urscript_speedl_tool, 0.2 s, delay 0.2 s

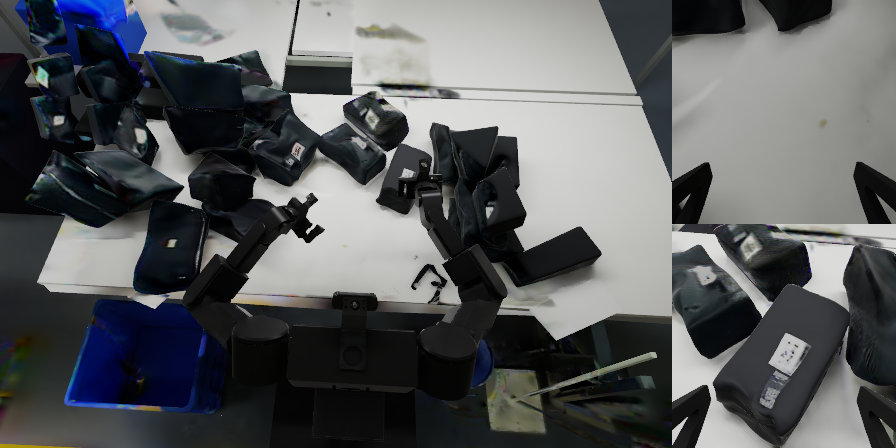R 266 1128 777, -8 54 84, 100 1 9, 99. L -84 1150 629, 54 74 40, 60 0 -80, 99. Camera 1331, -1 88 47, 100 1 0

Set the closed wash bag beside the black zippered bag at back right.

halt
